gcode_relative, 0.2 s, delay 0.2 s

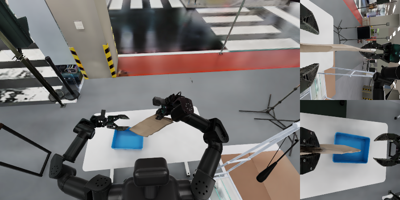R 461 -70 447, 8 46 -89, 100 1 9, 10. L 460 137 384, 1 -97 -23, -100 -2 1, 65. Camera -47 1 1298, 62 -3 -78, -5 -100 -1

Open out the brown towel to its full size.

T1 G91 G1 X0.3 Y-0.4 Z-0.4 A0.0 B0.0 C0.0 S0.0
T2 G91 G1 X0.4 Y-4.7 Z2.0 A-0.4 B0.3 C-0.2 S65.7
